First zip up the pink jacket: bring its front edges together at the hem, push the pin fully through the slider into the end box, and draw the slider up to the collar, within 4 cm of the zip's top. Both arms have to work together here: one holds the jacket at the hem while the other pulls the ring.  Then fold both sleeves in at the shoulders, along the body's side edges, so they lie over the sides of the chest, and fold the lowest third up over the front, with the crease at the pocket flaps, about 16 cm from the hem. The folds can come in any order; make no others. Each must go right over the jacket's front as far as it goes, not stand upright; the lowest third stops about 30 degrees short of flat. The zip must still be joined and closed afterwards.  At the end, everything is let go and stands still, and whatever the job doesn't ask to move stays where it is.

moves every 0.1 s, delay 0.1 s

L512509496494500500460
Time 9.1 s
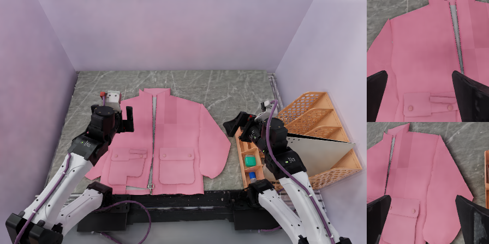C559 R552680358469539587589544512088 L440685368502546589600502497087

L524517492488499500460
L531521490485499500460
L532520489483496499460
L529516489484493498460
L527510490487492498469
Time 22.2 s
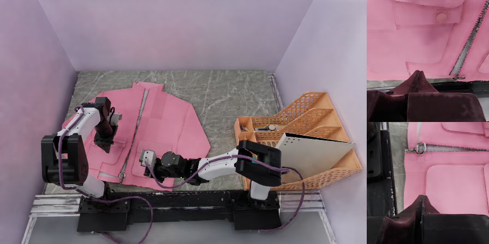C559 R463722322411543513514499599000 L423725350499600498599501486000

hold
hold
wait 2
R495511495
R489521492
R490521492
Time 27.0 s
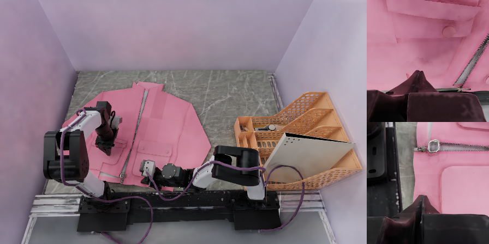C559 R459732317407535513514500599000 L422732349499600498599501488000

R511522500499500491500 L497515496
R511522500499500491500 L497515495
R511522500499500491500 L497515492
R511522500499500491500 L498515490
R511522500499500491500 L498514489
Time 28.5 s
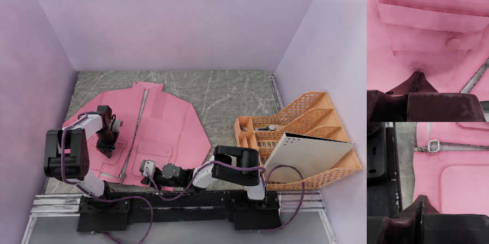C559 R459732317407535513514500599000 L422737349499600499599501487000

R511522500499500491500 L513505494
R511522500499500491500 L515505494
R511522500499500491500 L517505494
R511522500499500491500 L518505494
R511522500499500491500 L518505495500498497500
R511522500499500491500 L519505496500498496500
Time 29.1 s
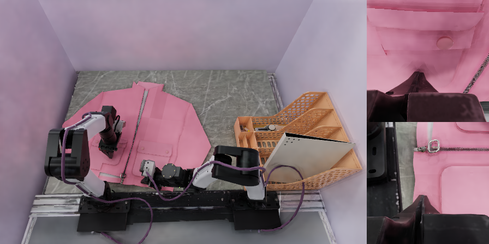C559 R459732317407535513514500599000 L423737348495600498599505484000

R511522500499500491500 L520504496500498495500
R511522500499500491500 L519504497500498494500
R511522500499500491500 L518504498501498494500
R511522500499500491500 L517505498501498494500
R511522500499500491500 L517505499501498494500
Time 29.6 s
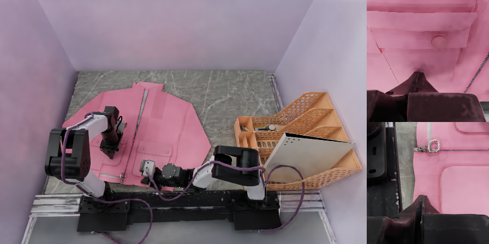C559 R459732317407535513514500599000 L424737347493600497599506484000

R511522500499500491500 L516505499501498494500
R511522500499500491500 L516504499501498493500
R511522500499500491500 L516505499501498493500
R511522500499500491500 L516504499501499493500
R511522500499500491500 L516504492501499493500
R511522500499500491500 L515504486501498493500
R511522500499500491500 L514504480501498493500
R511522500499500491500 L513504474499499493500
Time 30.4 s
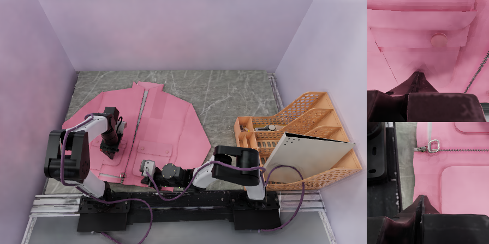C559 R459732317407535513514500599000 L424737346493600501599507485000

R511522500499500491500 L511504472497499493500
R511522500499500491500 L510505469495499494500
R511522500499500491500 L509505465492499494500
R511522500499500491500 L509505465490499494500
R511522500499500491500 L508505462489499494500
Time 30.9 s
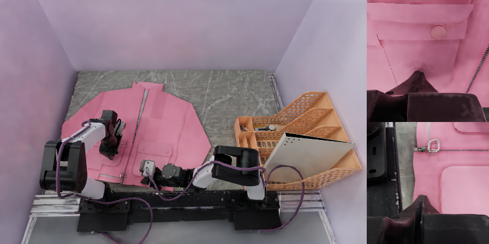C559 R459732317407535513514500599000 L424737346494599510599508485000

R511522500499500491500 L508506459487499494500
R511522500499500491500 L507506457487500494500
R511522500499500491500 L506506454485500494500
R511522500499500491500 L505506451484500494500
R511522500499500491500 L505506451483500495500
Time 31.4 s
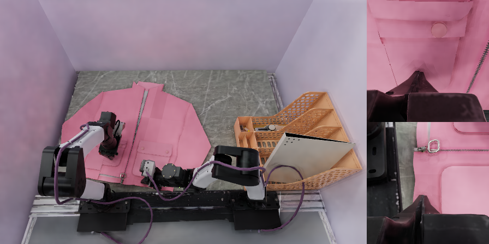C559 R459732317407535513514500599000 L424736346495599515599507487000

R511522500499500491500 L506506451482500495500
R511522500499500491500 L506507452481501496500
R511522500500500491500 L506507452481501496500
R511522500500500491500 L505507452481501496500
R511522500499500491500 L505507452481500496500
R511522500499500491500 L506507452481500496500
R511522500499500491500 L505507452481500496500
R511522500500500491500 L505506455481500496500
R511522500500500491500 L505505458481500496500
R511522500499500491500 L504504460481500496500
R511522500499500491500 L504504461481501496500
R511522500500500491500 L504503461481501496500
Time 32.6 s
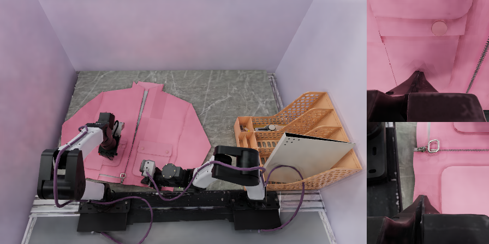C559 R459732317407535513514500599000 L424736346497599515599505487000

R511522500500500491500 L504503461481501497500
R511522500500500491500 L504503461482501497500
R511522500499500491500 L504503461482501497500
R511522500499500491500 L504503461483500497500
R511522500500500491500 L504503461483500497500
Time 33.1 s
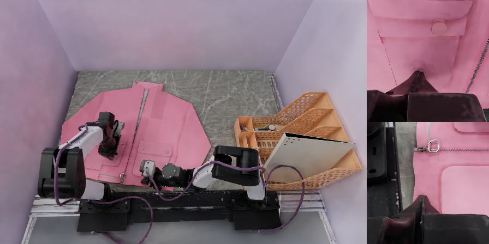C559 R459732317407535513514500599000 L424736346497599514599505487000

R511522500500500491500 L504503461483500497500
R511522500500500491500 L504503461483500497500
R511522500499500491500 L503499471487500498500
R511522500500500491500 L502493481491500499500
R511522500499500491500 L501489490496500499500
R511522500500500491500 L500484501500500500500
R511522500499500491500 L500482503
R511522500499500491500 L500479507504500500500
R511522500499500491500 L498487512497500499500
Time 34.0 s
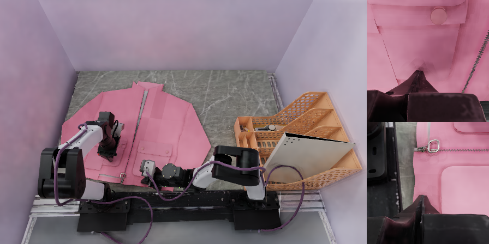C559 R459732317407535513514500599000 L424734344497599511599505486000

R511522500500500491500 L495496512490500498500
R511522500499500491500 L494502512487500497500
R511522500500500491500 L497508506489501497500
R511522500499500491500 L501506501494502497500
R511522500499500491500 L503504501497502497500
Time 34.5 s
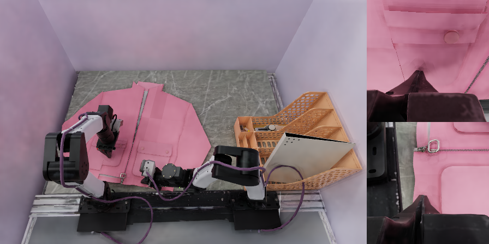C559 R459732317407535513514500599000 L422736348497600499599503487000

R511522500500500491500 L503502502499501497500
R511522500500500491500 L503503501
R511522500499500491500 L503503500
R511522500500500491500 L503505499
R511522500500500491500 L503506498
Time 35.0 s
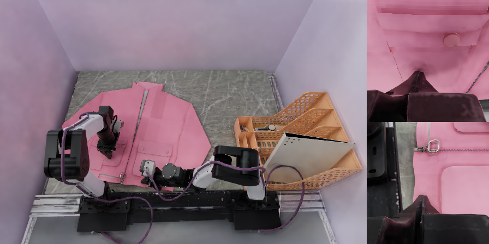C559 R459732317407535513514500599000 L422737348497600498599502486000

R511522500499500491500 L503506496
R511522500499500491500 L503505496
R511522500500500491500 L503505496
R511522500500500491500 L503505496
R511522500499500491500 L503505496
R511522500499500491500 L503505496
R511522500499500491500 L503505496
R511522500500500491500 L503505496
R511522500499500491500 L505504491
R511522500499500491500 L507504485
R511522500499500491500 L507504479
R511522500500500491500 L508504475
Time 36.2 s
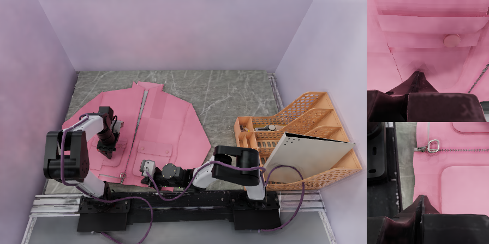C559 R459732317407535513514500599000 L422737346497600500599503487000

R511522500500500491500 L506504473498501497500
R511522500499500491500 L506504474497501497500
R511522500499500491500 L506504475497501496500
R511522500500500491500 L506504480497500496500
R510522500500500491500 L506504480496500496500
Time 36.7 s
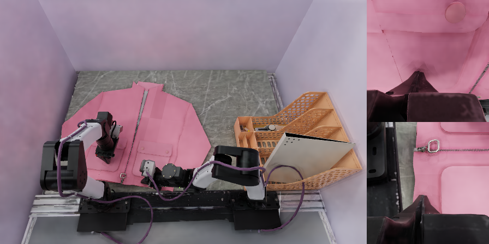C559 R459732317407535513514500599000 L421737341496600502599505485000

R511522500499500491500 L507504480496500496500
R511522500499500491500 L506504478496500496500
R511522500499500491500 L505504477496500496500
R511522500500500491500 L505504475494500496500
R511522500500500491500 L505504475493500496500
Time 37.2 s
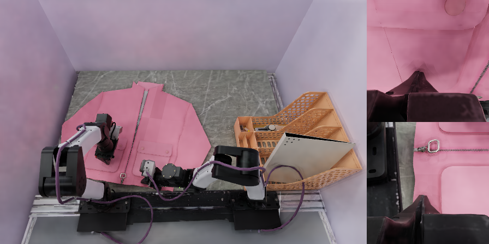C559 R459732317407535513514500599000 L421737341496600506599505486000

R511522500499500491500 L505505475492500496500
R511522500499500491500 L505505476492500496500
R511522500500500491500 L505505476491500496500
R511522500500500491500 L505504476491500496500
R511522500499500491500 L505504476491500497500
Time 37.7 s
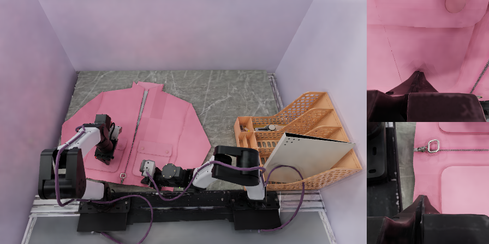C559 R459732317407535513514500599000 L421737340497600507599504486000

R511522500499500491500 L505504476491500497500
R511522500499500491500 L505505476491500497500
R511522500499500491500 L502494488496500498500
R511522500500500491500 L500484500500500500500
R511522500499500491500 L500476500
R511522500499500491500 L500469503
R511522500500500491500 L511474495498500500540
R511522500499500491500 L523482482492500500540
R511522500499500491500 L530490471487500500538
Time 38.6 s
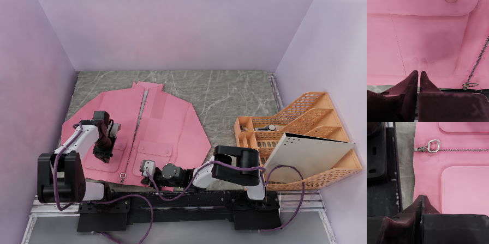C559 R459732317407535513514500599000 L423731339497600504599504485037

R511522500499500491500 L526493475488498500508
R511522500500500491500 L521494478489496500500
R511522500499500491500 L518495482491495500500
R511522500499500491500 L520494484492496500500
R511522500500500491500 L519494486493496499500
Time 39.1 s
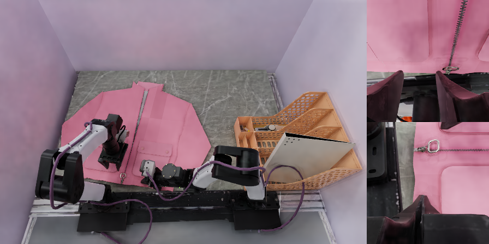C559 R459732317407535513514500599000 L431730331495600492598503483044

R511522500500500491500 L517494488493496499500
R511522500499500491500 L515494490494496498500
R511522500499500491500 L514494491495497498500
R511522500500500491500 L513494491495497498500
R511522500500500491500 L513494491495498499500
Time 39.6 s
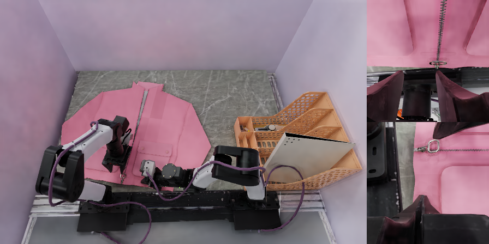C559 R459732317407535513514500599000 L434730328495599486599503484044

R511522500499500491500 L512495491495498499500
R511522500499500491500 L510495493496498499500
R511522500500500491500 L508494496497498499500
R511522500500500491500 L506494497497498499500
R511522500499500491500 L506494497497498499500
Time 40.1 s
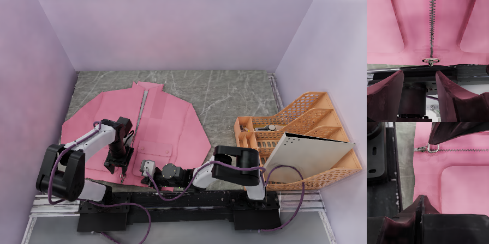C559 R459732317407535513514500599000 L436730327495599484599502485044

R511522500499500491500 L506494497
R511522500499500491500 L506494497
R511522500499500491500 L505495498
R511522500499500491500 L503497498
R510522500500500491500 L501499498
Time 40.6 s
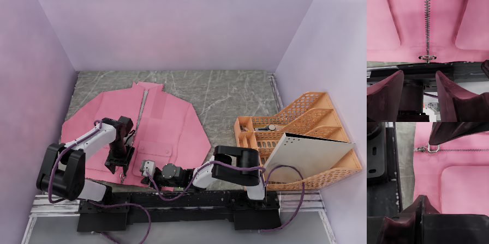C559 R459732317407535513514500599000 L438729326496598482599501486044

R511522500500500491500
R511522500500500491500
R511522500499500491500
R511522500499500491500
R511522500500500491500 L502506501
R511522500500500491500 L505510501
R510522500499500491500 L506513501
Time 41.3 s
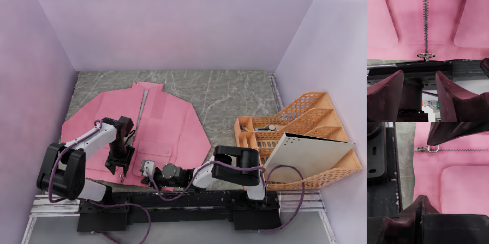C559 R459732317407535513514500599000 L438729325496598480599501486044

R511522500499500491500 L506514502
R511522500499500491500 L504512501
R511522500500500491500 L501513499
R511522500500500491500 L500514497
R511522500499500491500 L499516497
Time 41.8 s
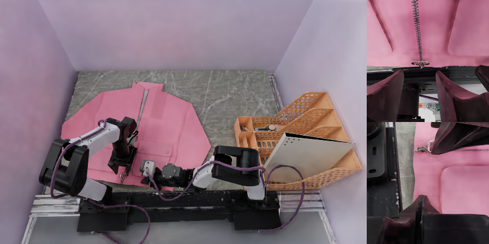C559 R459732317407535513514500599000 L440732327496598481599501486044

R511522500499500491500 L499516497
R511522500500500491500 L499513498
R511522500500500491500 L499510498
R511522500499500491500 L499508498
R510522500499500491500 L499507497501500500460
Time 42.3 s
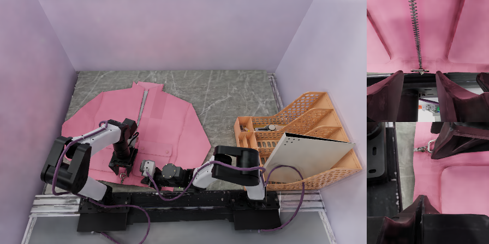C559 R459732317407535513514500599000 L440734327496598482599501486044

R511522500500500491500 L499505496500500500460
R511522500500500491500 L499503498501500500467
R511522500500500491500 L500502499500500499475
R511522500499500491500 L500501499500500499475
R510522500499500491500 L500500499500500500475
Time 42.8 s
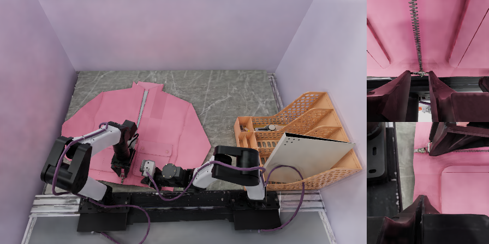C559 R459732317407535513514500599000 L440736326496598482599501486025

R510522500499500491500
R510522500500500491500
R510522500499500491500
R510522500499500491500
R510522500499500491500
R510522500500500491500
R510522500500500491500
R510522500499500491500
R510522500499500491500 L501499508
R510522500499500491500 L502499516
R510522500500500491500 L504498531
R510522500499500491500 L507498546502500499490
R510522500499500491500 L509497559505500498490
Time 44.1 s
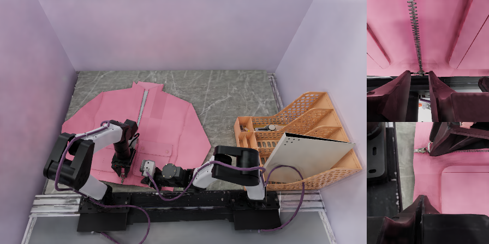C559 R459732317407535513514500599000 L440736328494597476599503486025

R510522500499500491500 L510497568509501497490
R510522500500500491500 L509497563511501497490
R510522500500500491500 L509497564512501497490
R510522500499500491500 L509497566512501497490
R510522500499500491500 L509498563512501497490
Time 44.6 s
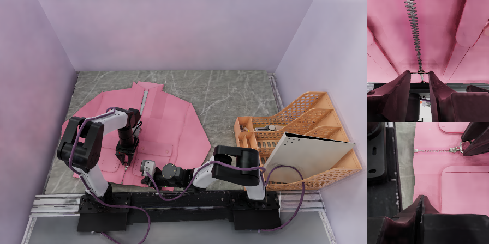C559 R459732317407535513514500599000 L442736343495597477599502486025

R510522500499500491500 L509498565513501497490
R510522500499500491500 L509498565515501497490
R510522500500500491500 L509498566516500497490
R510522500500500491500 L509498569517500497490
R510522500499500491500 L510499571518500497490
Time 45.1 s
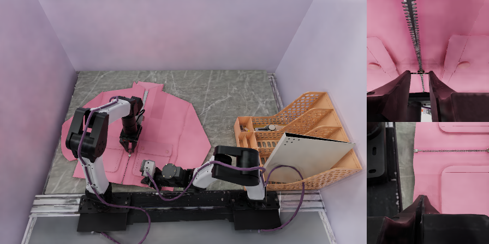C559 R459732317407535513514500599000 L445735358496599484599502486025

R510522500499500491500 L510499572518500496490
R510522500499500491500 L510499574519501496490
R510522500499500491500 L510499575520501496490
R510522500499500491500 L510500574521501496490
R510522500499500491500 L510500577523500496490
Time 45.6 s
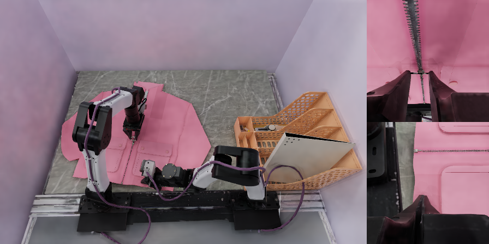C559 R459732317407535513514500599000 L447735374497600494599502486025

R510522500499500491500 L511500580524500496490
R510522500499500491500 L511499581524500496490
R511522500499500491500 L511499583525501496490
R511523500499500491500 L511498584526501496490
R511523499499500491500 L510497582526501496490
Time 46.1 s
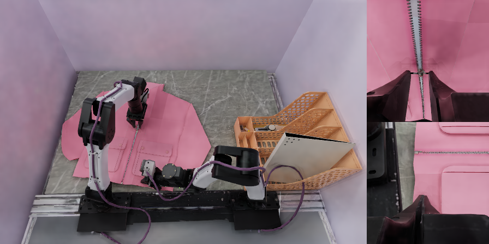C559 R459732317407534513514500599000 L450735390500600507599501486025

R511523499499500491500 L510498583526500496490
R511523499499500490500 L510498583526500496490
R511523500499500490500 L509499580526500496490
R511523499499500490500 L509499579526501496490
R511523499499500490500 L509499578525501497490
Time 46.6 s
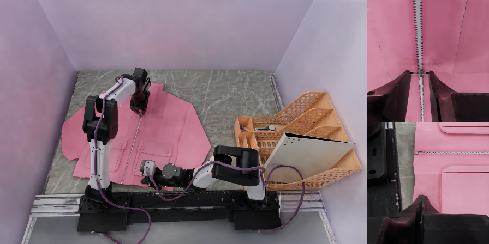C559 R459732317407534513514500599000 L453734410503596527599500487025

R511523499499500490500 L508500574523501497490
R511523499499500490500 L508500573523500497490
R511523500499500490500 L507501569522500497490
R511523500499500490500 L505502559519500498490
R511523499499500490500 L505502555518500499490
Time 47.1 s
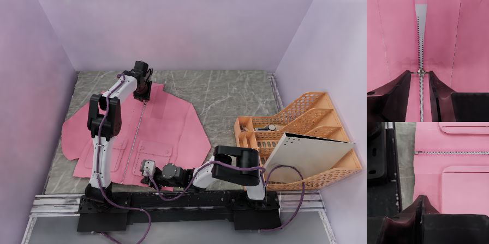C559 R459732317407534513514500599000 L456733429507588546599499487025

R511523499499500490500 L504503549516500499490
R511523500499500490500 L503503545515500499490
R511523499499500490500 L501503539513501500490
R511523499499500490500 L501504534511501500490
R511523499499500490500 L500504531510501500490
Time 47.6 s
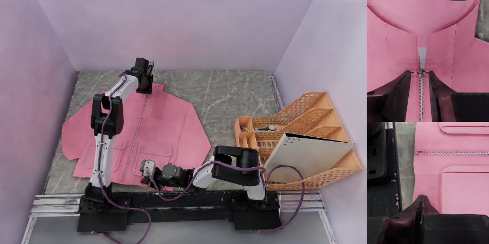C559 R459732317407534513514500599000 L457732439508582557599499487025

R511523500499500490500 L500504529509500500490
R511523500499500490500 L500504527508500500490
R511523499499500490500 L500505526508500500490
R511523499499500490500 L500504526508500500490
R511523499499500490500 L499504525508500500490
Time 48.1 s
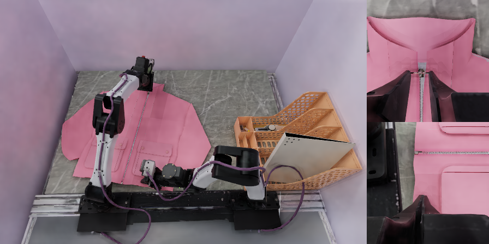C559 R459732317407534513514500599000 L458732444509579561599499487025

R511523500499500490500 L499505522507500501490
R511523499499500490500 L498505519506500501490
R511523499499500490500 L498505516505500501490
R511523500499500490500 L497505515504500501490
R511523499499500490500 L497505514504500501490
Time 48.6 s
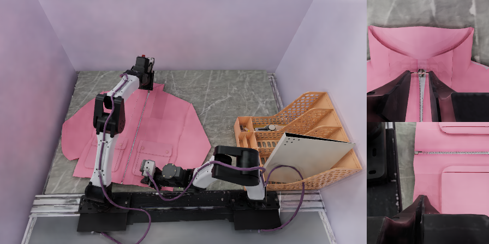C559 R459732317407534513514500599000 L458732446509577563599499487025

R511523499499500490500 L497505514504500501490
R511523499499500490500 L498505511503500501490
R511523499499500490500 L498505509
R511523499499500490500 L498506508
R511523499499500490500 L498506507
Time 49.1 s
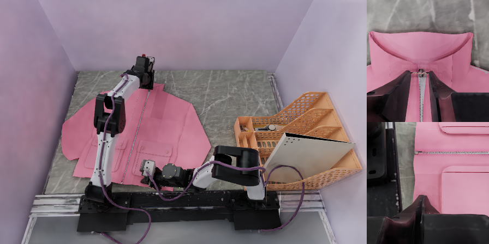C559 R459732317407534513514500599000 L459732448510576564599499486025

R511523499499500490500 L497505506
R511523499499500490500 L497505506
R507508500500500494500 L497505506502500501520
R503494500500500498500 L497505506502500501520
R500484500500500500500 L497505506502500501519
R499469500 L497501504
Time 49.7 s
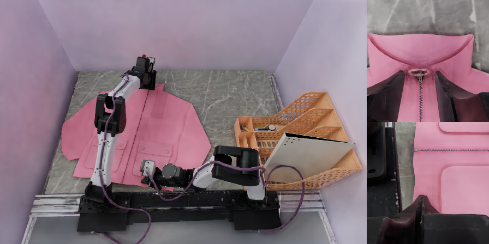C559 R460732317408536513514500599000 L459735448509577564599499486044

R499456500 L497493505
R496453500 L497493504
R503451508496504506540 L497484500
R508449517491508511540 L496476495
R506450519491509513540 L496474493
